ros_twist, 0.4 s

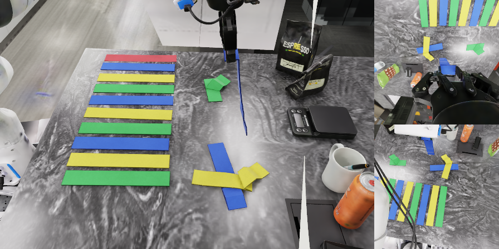R 664 -141 322, 16 -3 -99, 15 99 -1, 49. Camera 472 -766 711, 11 71 -70, 99 -14 1

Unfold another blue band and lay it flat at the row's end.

twist: {linear: {x: 0.000, y: 0.000, z: 0.000}, angular: {x: 0.00, y: 0.00, z: 0.00}}
gripper: {position: 0.010}
